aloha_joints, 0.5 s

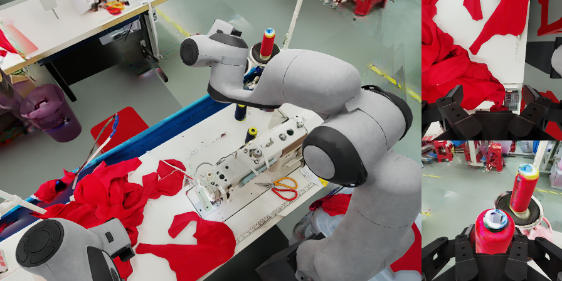R joints -7 22 7 -96 -66 120 60, 718 -425 335, 28 -77 -58, -94 -34 -1, 46. L joints 1 -40 0 -154 0 113 45, 324 265 297, -3 1 -100, -100 0 3, 85. Camera 143 91 1037, 40 -28 -88, -57 -82 0
[0.018, -0.701, -0.007, -2.696, 0.006, 1.964, 0.787, 1.00, -0.115, 0.380, 0.114, -1.677, -1.150, 2.102, 1.041, 0.54]

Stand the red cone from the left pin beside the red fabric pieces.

[0.018, -0.701, -0.007, -2.696, 0.006, 1.964, 0.787, 1.00, -0.115, 0.307, 0.126, -1.599, -1.063, 2.027, 0.877, 0.06]
